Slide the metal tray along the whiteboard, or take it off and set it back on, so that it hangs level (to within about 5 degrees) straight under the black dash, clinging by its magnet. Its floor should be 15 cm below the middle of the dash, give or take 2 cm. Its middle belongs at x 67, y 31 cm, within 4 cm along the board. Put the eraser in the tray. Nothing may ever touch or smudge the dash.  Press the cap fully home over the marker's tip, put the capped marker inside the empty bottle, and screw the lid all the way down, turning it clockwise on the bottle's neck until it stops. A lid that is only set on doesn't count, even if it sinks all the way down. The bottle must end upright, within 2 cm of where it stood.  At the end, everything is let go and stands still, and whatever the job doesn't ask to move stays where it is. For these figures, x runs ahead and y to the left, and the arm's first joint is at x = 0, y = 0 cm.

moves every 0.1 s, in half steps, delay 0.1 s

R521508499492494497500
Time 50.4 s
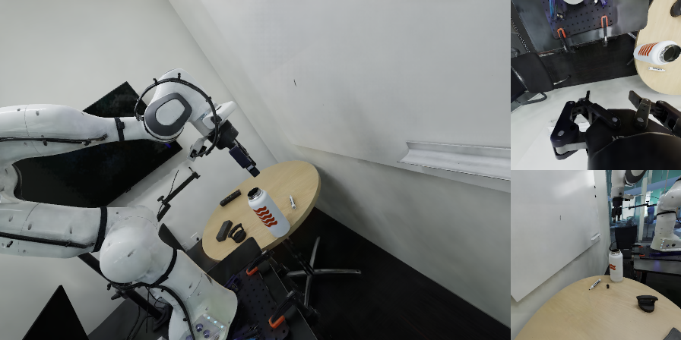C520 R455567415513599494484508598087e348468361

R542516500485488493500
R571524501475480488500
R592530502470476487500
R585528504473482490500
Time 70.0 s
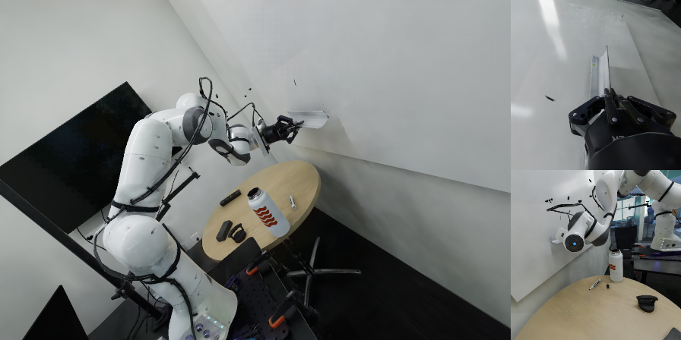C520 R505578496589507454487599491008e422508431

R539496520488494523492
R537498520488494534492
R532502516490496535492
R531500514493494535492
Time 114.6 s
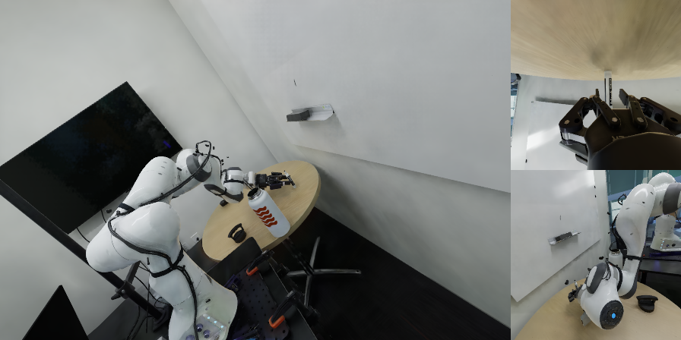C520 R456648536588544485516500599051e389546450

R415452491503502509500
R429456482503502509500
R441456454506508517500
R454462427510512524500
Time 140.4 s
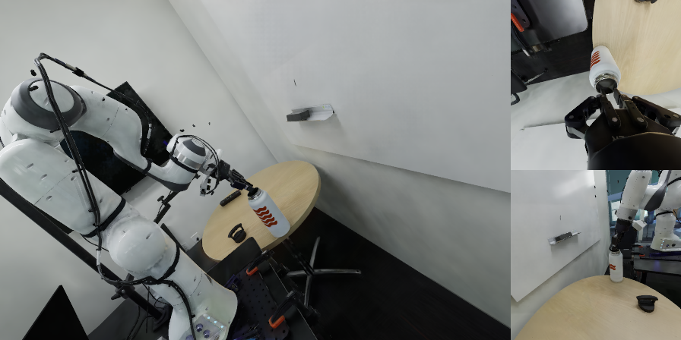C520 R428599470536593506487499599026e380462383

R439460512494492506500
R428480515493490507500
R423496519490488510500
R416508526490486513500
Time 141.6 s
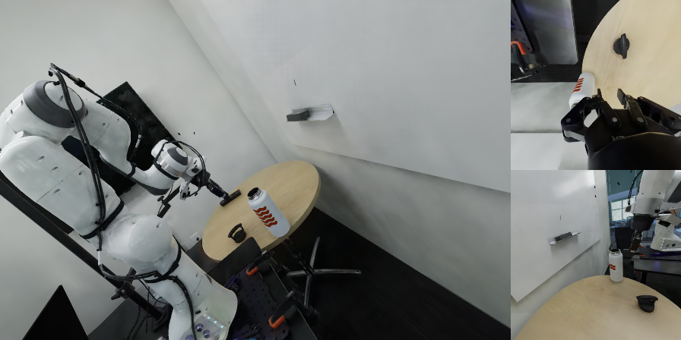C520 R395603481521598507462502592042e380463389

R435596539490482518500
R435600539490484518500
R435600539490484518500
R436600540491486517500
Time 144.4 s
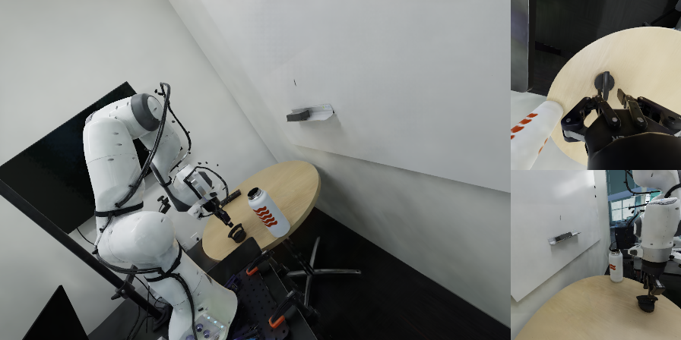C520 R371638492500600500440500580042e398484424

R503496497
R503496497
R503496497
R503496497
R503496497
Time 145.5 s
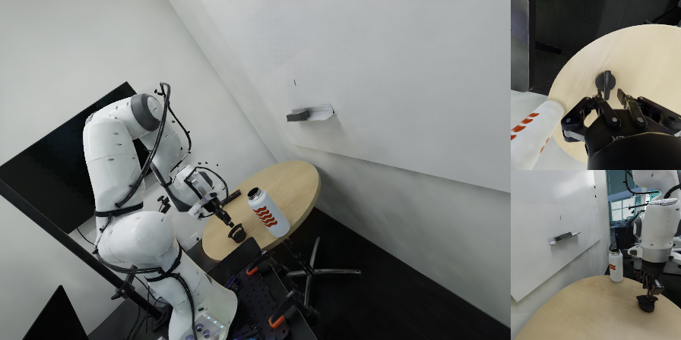C520 R372639491501600500440501580042e398484425

R491542506
R489540508
R490538510503500506500
R489536511503500506500
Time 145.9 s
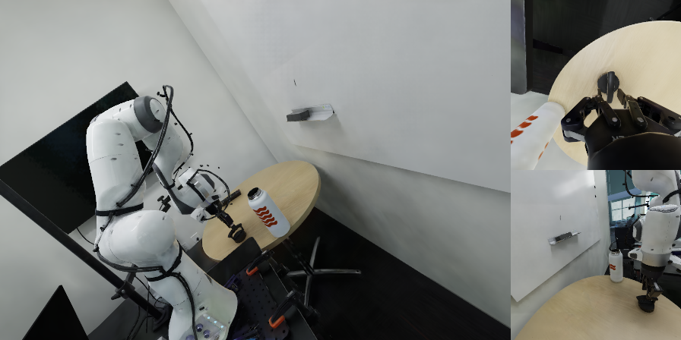C520 R373644491503600499440502580042e397487427

R489536511503500506500
R489536511503500506500
R489532508503500506500
R489526508503500506500
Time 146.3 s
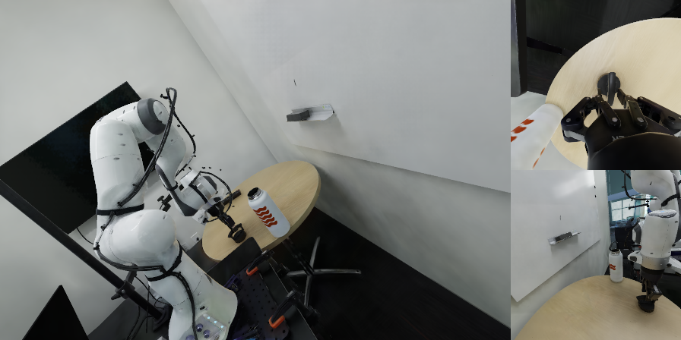C520 R373646491502600499440502580042e397489429

R489520508503500506500
R490516510503500506500
R490514510
R491514506
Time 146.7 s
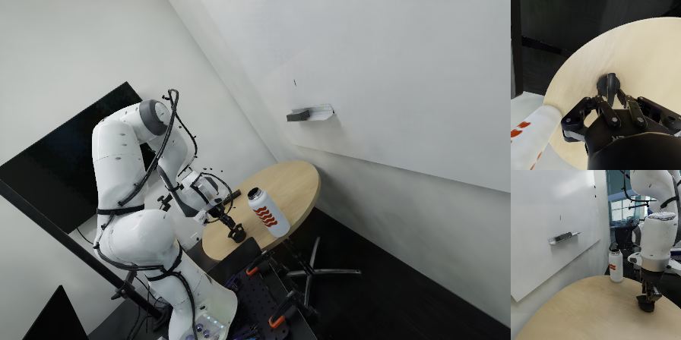C520 R372648491501600499440501580042e397490430

R494510503
R499506501
R499502501
hold
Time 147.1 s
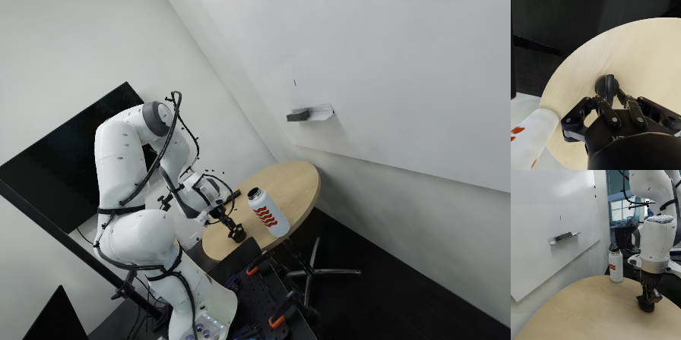C520 R372650492500600500440500580042e398492431

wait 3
R501496499
R501496499
R501496499
R501496499
R501496499
R501498499500498500460
R501498499500498500460
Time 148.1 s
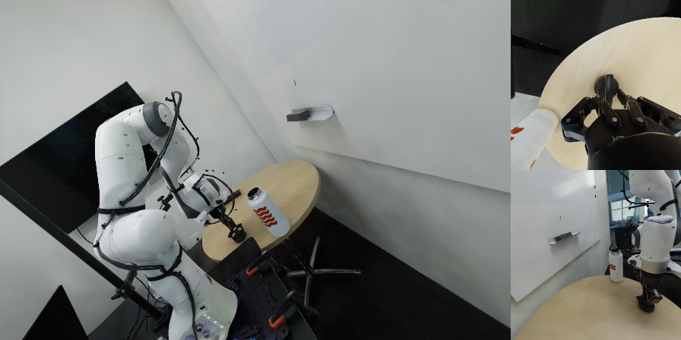C520 R371650492500600500440500580040e398492431

R501498499500498500460
R501498499500500500470
R501498499500500500480
R501498499500500500483
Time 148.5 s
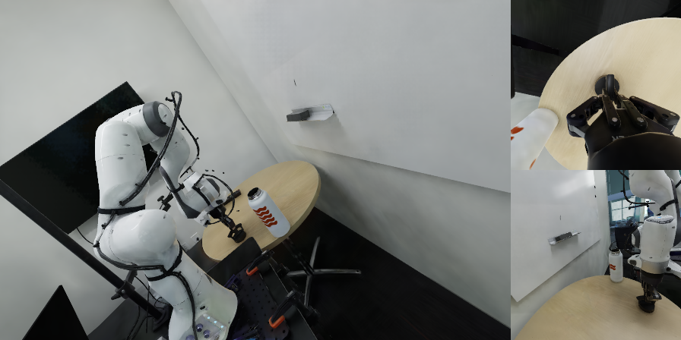C520 R371650492500600500440500580017e398492431

R501498499500500500483
R501498499500500500483
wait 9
R500470497500498500490
R501440499
R511410500500482500490
R523392497499468499490
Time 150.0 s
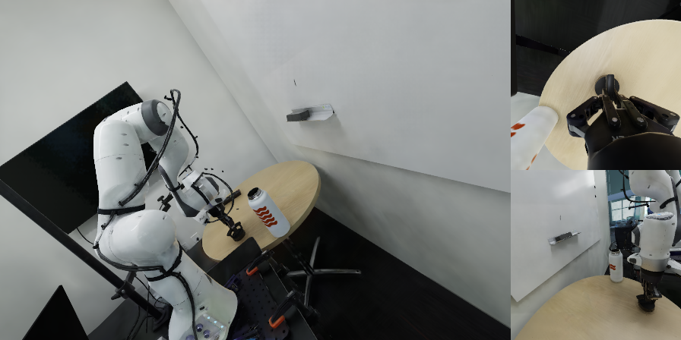C520 R372644493499600501438498578017e399488427

R533386493497456497490
R537388492497450497490
R535390490497446497490
R533392490496446499490
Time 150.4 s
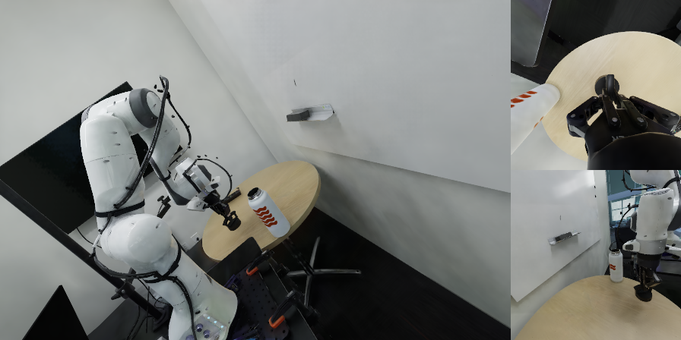C520 R376630494500600501423499563017e402480418

R531394492497444500490
R531392495497444500490
R531392497499444499490e458448423
R531390500499444499490e446450425
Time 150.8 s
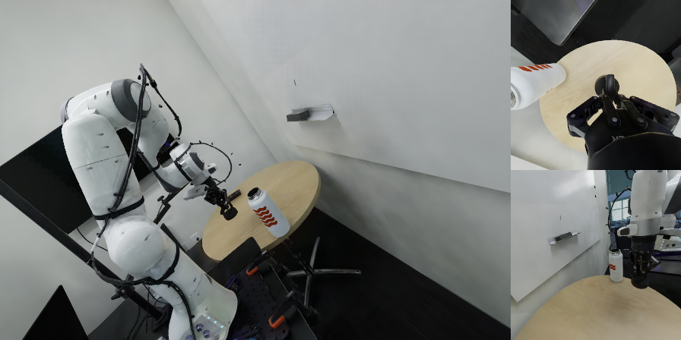C520 R382615493499600500408499538017e401473407

R530388502500444497490
R528386503500444497490
R530384505500444497490
R531384506501444499490
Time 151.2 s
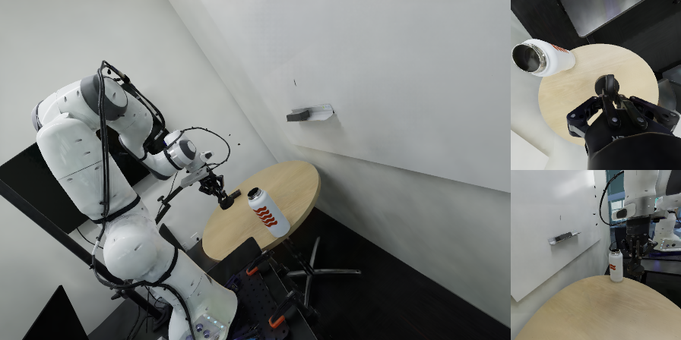C520 R387601493499600499401499510017e394467397

R531380512501444499490
R530376516503444497490
R528378517503444497490
R522378517503442500490
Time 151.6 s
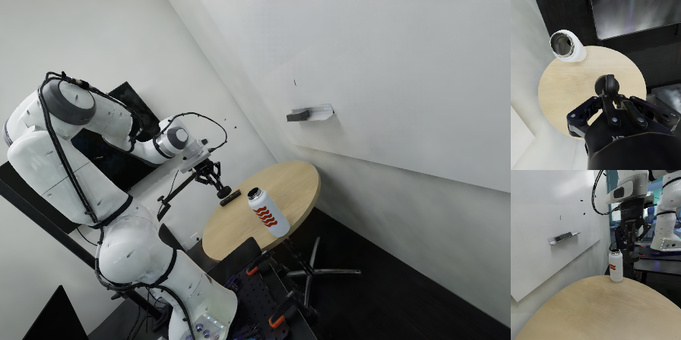C520 R393587492500600499402499482017e381463390

R520398509503442500490
R518418502503442503490
R511454486503442503490
R506484472504442504490
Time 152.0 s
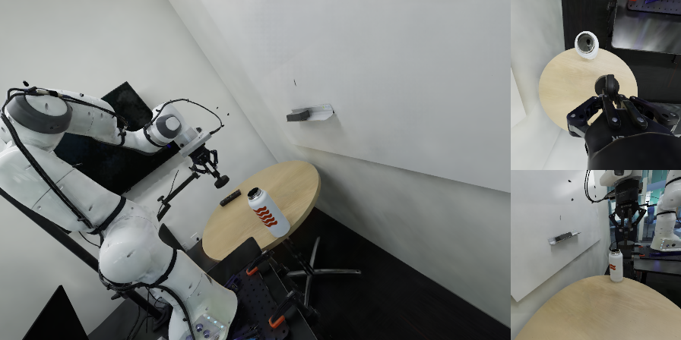C520 R400575490502600498413501451017e370462384

R505514459503442506490
R506534446504442504490
R502526467506458503490
R512526475507458501490
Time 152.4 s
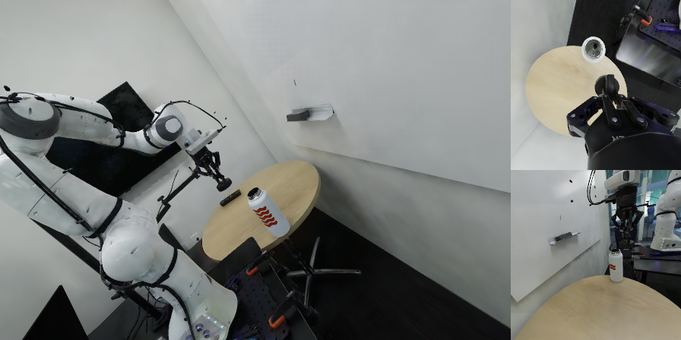C520 R402578482500600496427498431017e367462381

R521522479507454501490
R537518481508448503490
R551516483508444503490
R560512486507444504490
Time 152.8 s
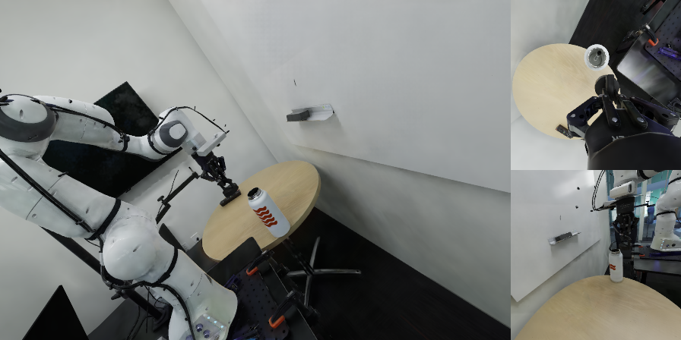C520 R409584474501600496448498415017e366462379

R559510492507446504490
R542504503506458503490
R537506509507462501490
R530506513507466501490
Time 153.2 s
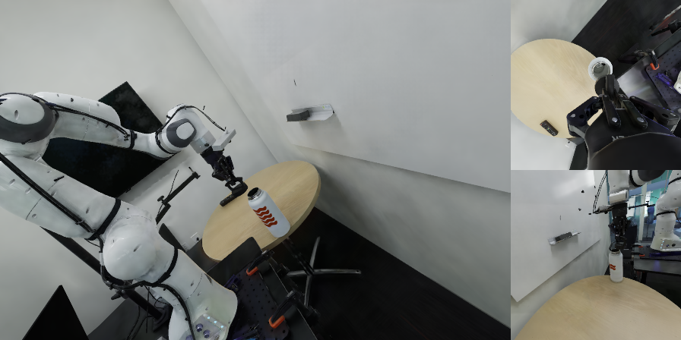C520 R418586469501600497466498406017e368462379

R528508514506468503490
R524508516504472501490
R517506520504478501490
R514506523506482503490
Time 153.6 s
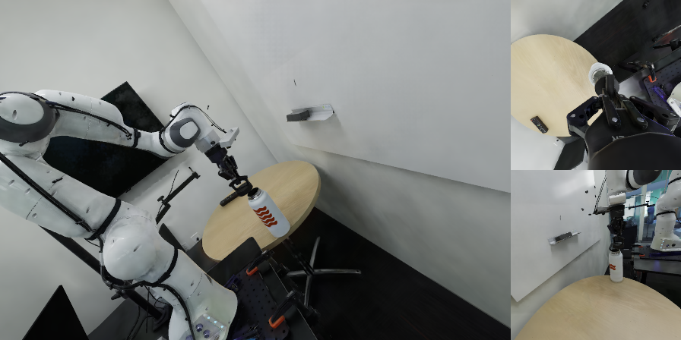C520 R423586467501600498480498402017e369462379

R513506524506484503490
R514506523504484504490
R515506521503484503490
R515506521504484501490
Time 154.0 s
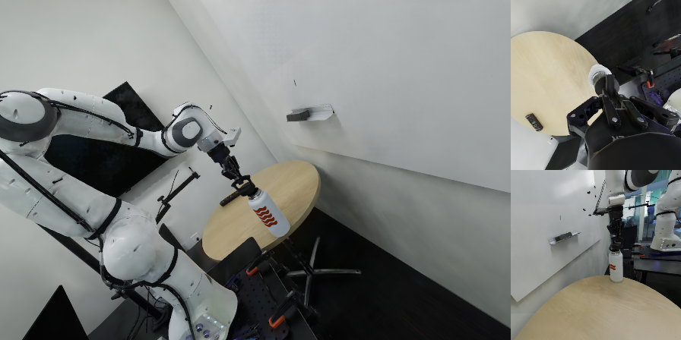C520 R425587466501600498487498401017e370462379

R511504526504488501490
R507502527506492503490
R503502528506494503490
R500502528504496501490
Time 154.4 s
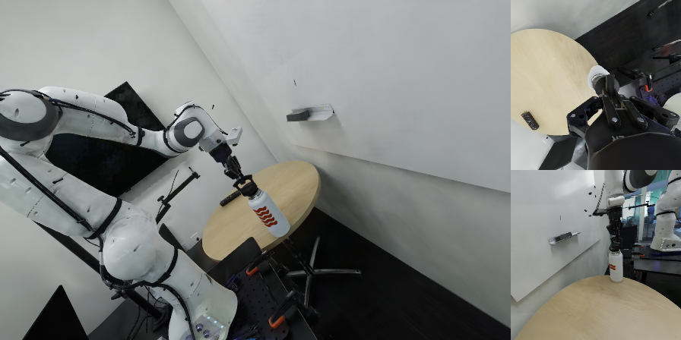C520 R427588465501600498491498400017e371461379

R500502528504496501490
R500502528504496501490
R498500527
R497500523
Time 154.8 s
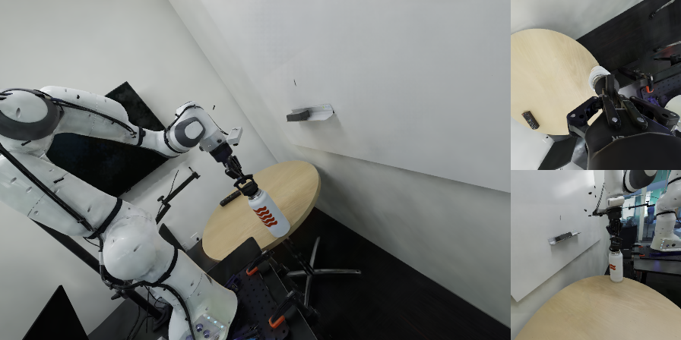C520 R427588466501600499492499400017e372461380

R497498517
R498498510
R500498503
hold
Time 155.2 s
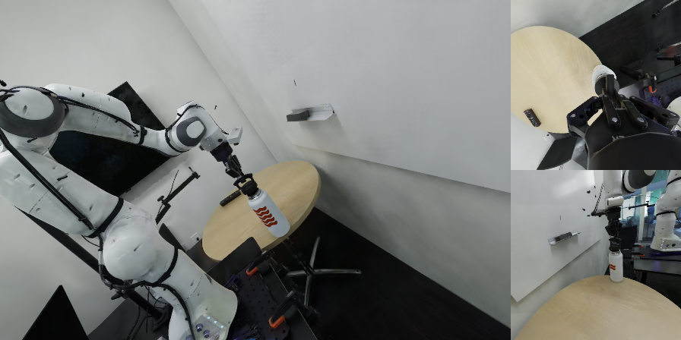C520 R427588469500600500494500400017e374461381

R500498497
R500498497
R499498496
R499498496
R499498496
R499498496
R499498496
R500498497
R501512496
R501522496
R501524496
R503530497
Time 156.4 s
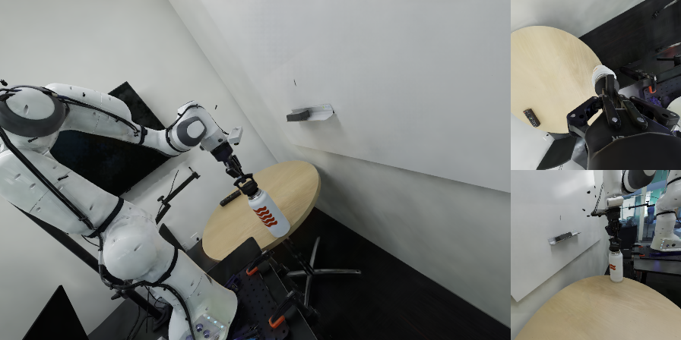C520 R427589468500600499494499400017e375461381

R503534500
R503532503
R503532503
R500532503
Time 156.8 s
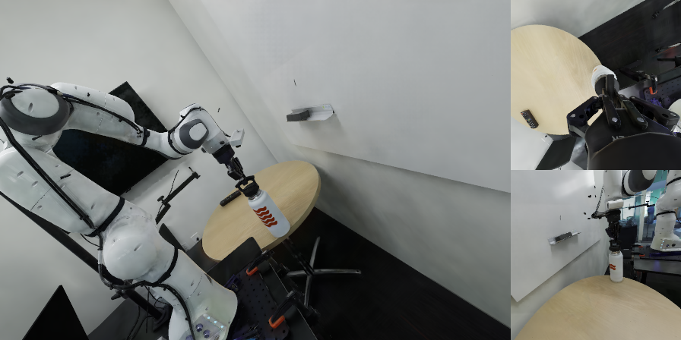C520 R427592468501600499494499400017e377461382

R500532503
R500528503
R501522501
R501516501
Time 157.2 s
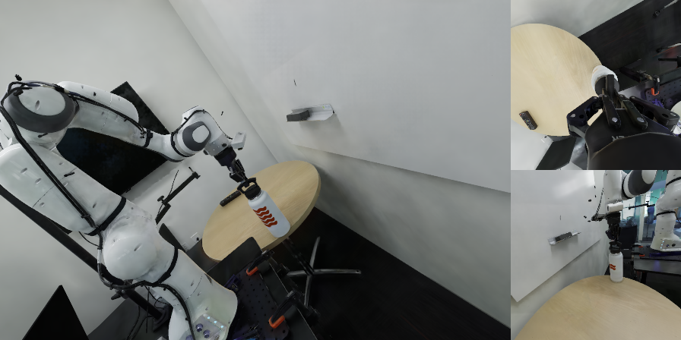C520 R427594468500600499494499400017e379462383

R501512501501536501490
R501510501501568499490
R501510501501592499490
R499510501501602499490
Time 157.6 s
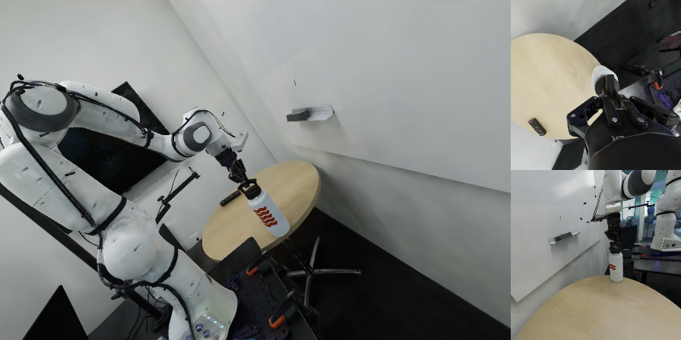C520 R427594468500600499476499403017e379462384

R500510503501606499490
R501510501501608499490
R503508503503610500490
R503508503503610500490
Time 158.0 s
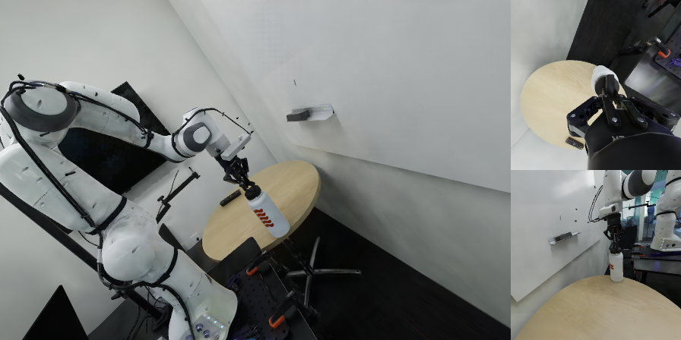C520 R427595468500600499430499429017e379462384

R501506504503610500490
R500506506503610500490
R500506506503612500490
R500504506503612500490
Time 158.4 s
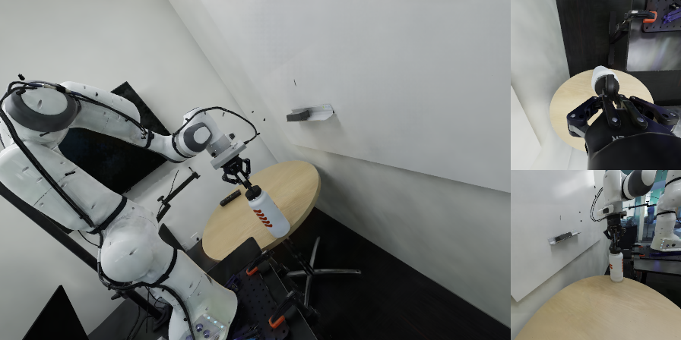C520 R427595468500600499403500476017e379462384

R501508504503596500490
R501510504503580500490
R500510503503586500490
R500510503503596500490
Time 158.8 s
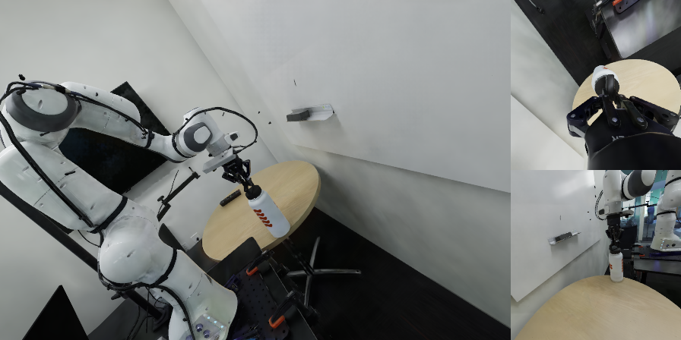C520 R427595468500600499403501523017e379462385

R499510501503608500490
R499510501503612500490
R499510499503614500490
R500510497501616501490
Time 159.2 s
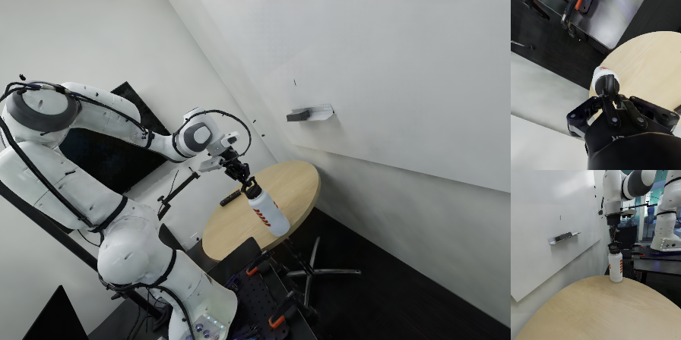C520 R427595469501600499427501568017e379462385

R497510497503616503490
R494510497503616503490
R492510497501616501490
R493510496501616501490
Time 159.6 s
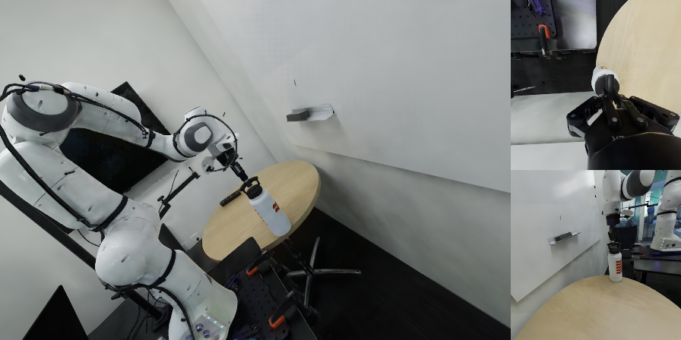C520 R428595469501600500476500597017e378462386

R492510494501616501490
R492510494501616501490
R493510493501616501490
R493510493500618503490
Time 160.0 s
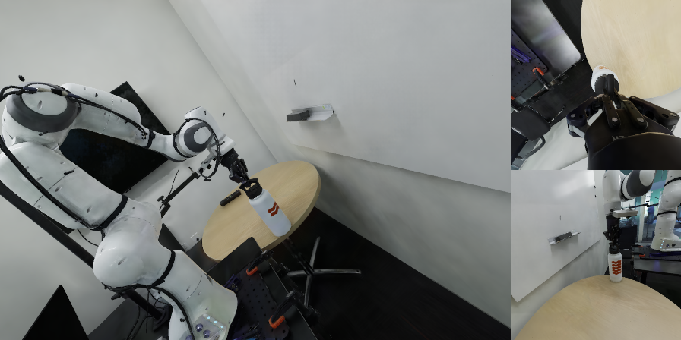C520 R428595470501600500532500595017e377462386

R493510490500584503490
R493510490499550501490
R493510490499526501490
R493510490499514501490
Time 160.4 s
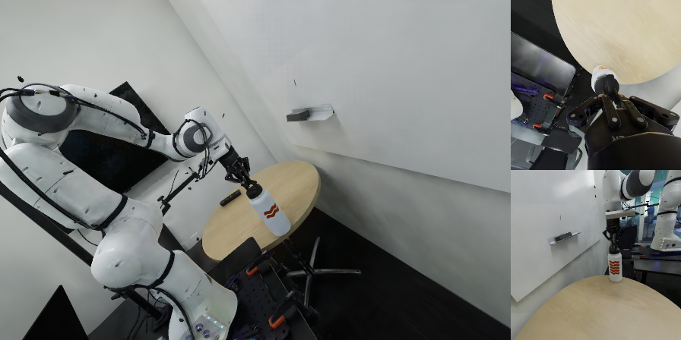C520 R428595470501600501566499575017e377462386

R493510490499510501490
R493510490499508501490
R493510490
R493510490
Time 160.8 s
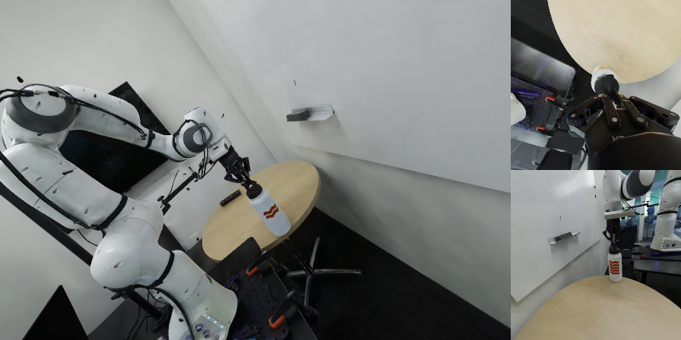C520 R428595470501600501569499572017e376462387

R493510490
R492510491
R492510491
R492510491
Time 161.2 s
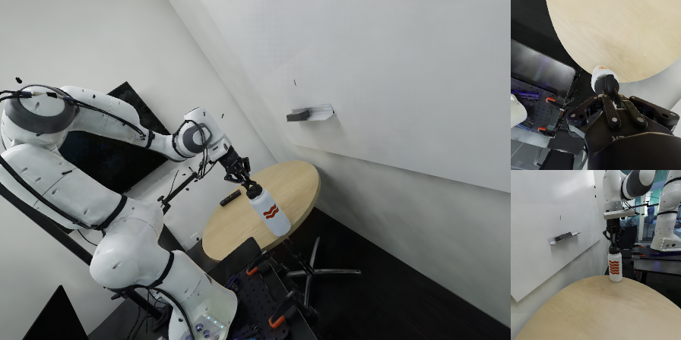C520 R428595470501600501570499571017e375462387

R492510491
R493504493
R493498493
R493498493
R493498493
R492496494499496501514
R493496496
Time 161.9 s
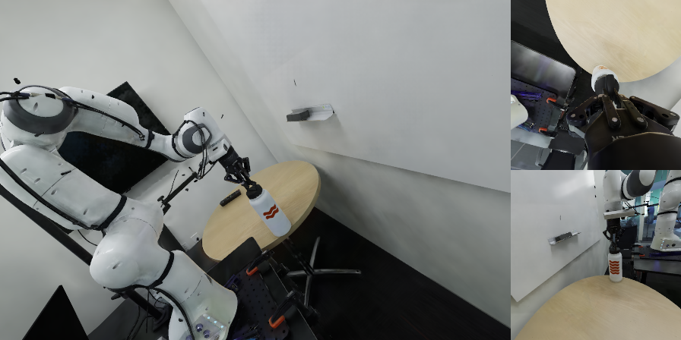C520 R428595469501600501571499570017e374462387

R493496496499494501505
R494492500499494501500
R499488504501494501510
R500488506501496501518
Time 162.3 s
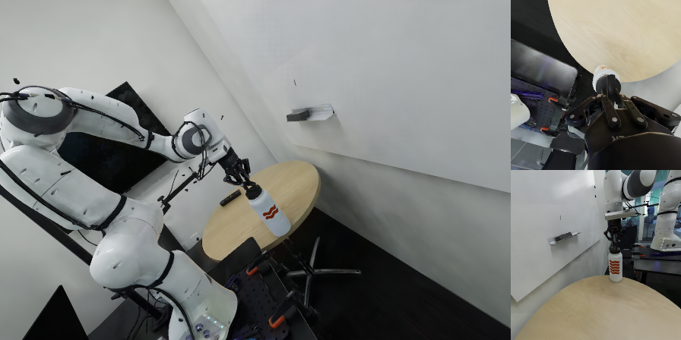C520 R427596468500600500570500571024e373462386

R503466506503496500516
R506448506500498500507
R506422506
R506406506
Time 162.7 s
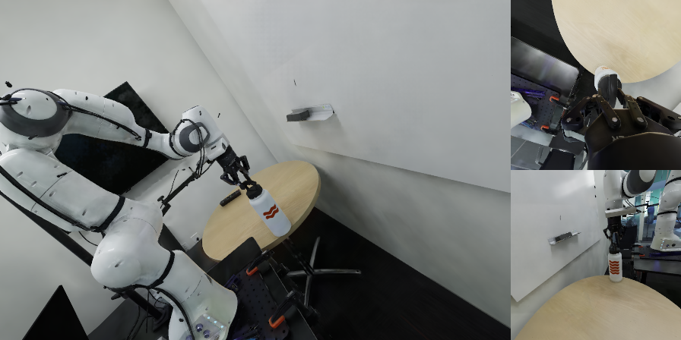C520 R426592468499600500569501572040e370463385

R504408504
R506416503
R506446500
R506470497
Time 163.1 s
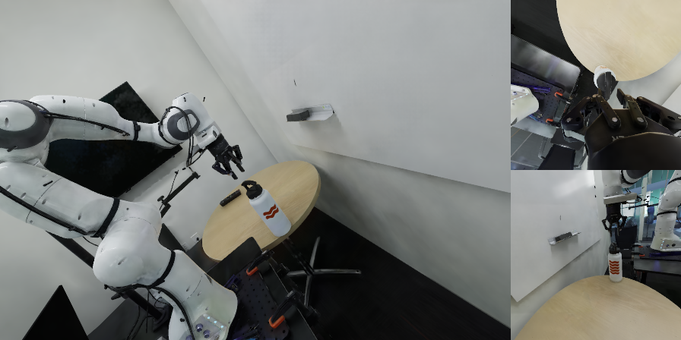C520 R426579469500600500569500572040e362464382

R506490497
R507500499
R506502500
R506502500
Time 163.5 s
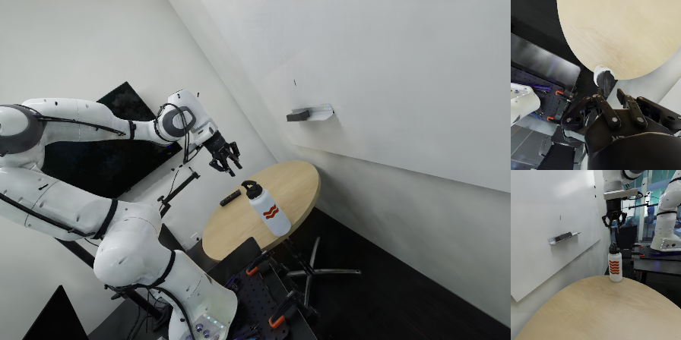C520 R426577469501600500569500572040e359464381

R506504500
R504504501
R503504503
R501504501
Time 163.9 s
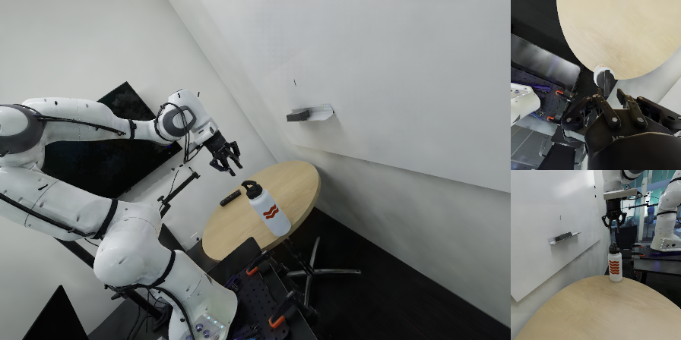C520 R427577468500600500569500572040e359464381

R503502503
R503502503
R503500503
R503498503
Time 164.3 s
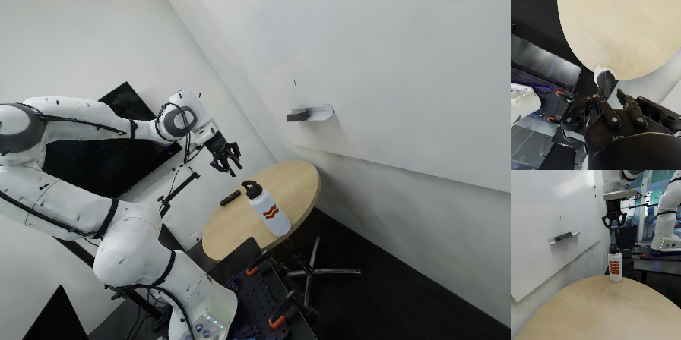C520 R427577468499600500570501572040e360464381

R503498503
R504498501
hold
hold
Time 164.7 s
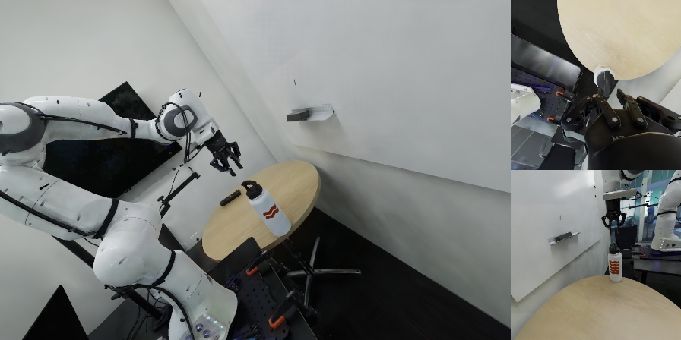C520 R427577469499600500570501572040e360464381

hold
hold
hold
hold
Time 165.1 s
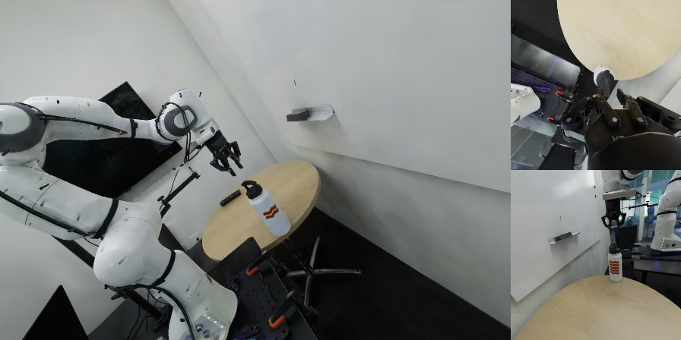C520 R427577469499600500570500572040e360464381

hold
hold
hold
hold
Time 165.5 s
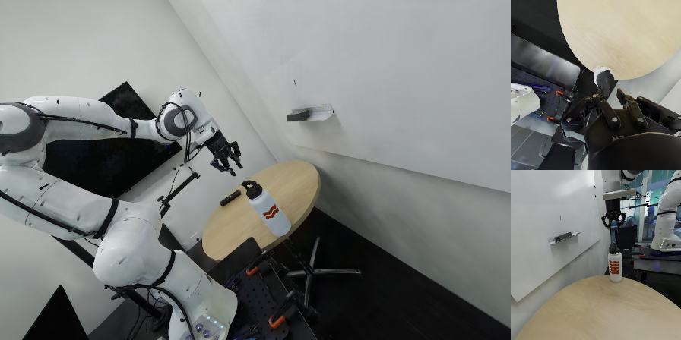C520 R427577469500600500569500572040e360464381

hold
hold
hold
hold
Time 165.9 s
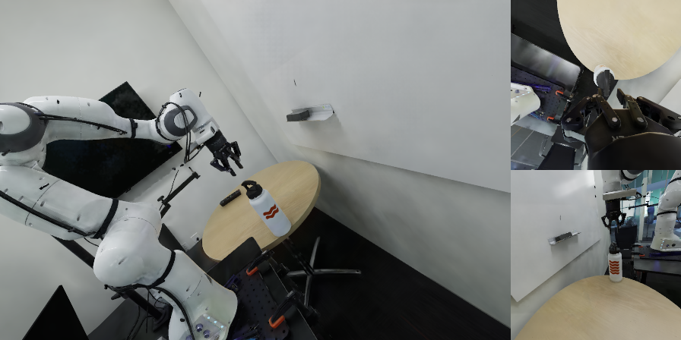C520 R427577469500600500569500572040e360464381

done
